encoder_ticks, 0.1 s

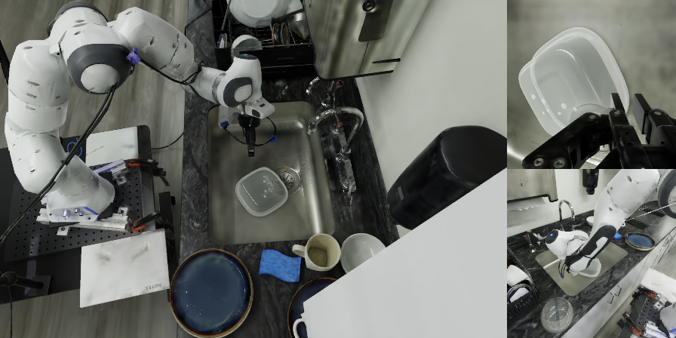R joints 17 33 -4 -113 -31 131 44, 562 59 -50, -6 -44 -90, 12 89 -44, 17. Camera 464 -521 974, 8 44 -89, 98 -20 -1
2245,2419,2007,764,1697,3538,2550,17

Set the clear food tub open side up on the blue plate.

2251,2486,1999,797,1672,3551,2578,17
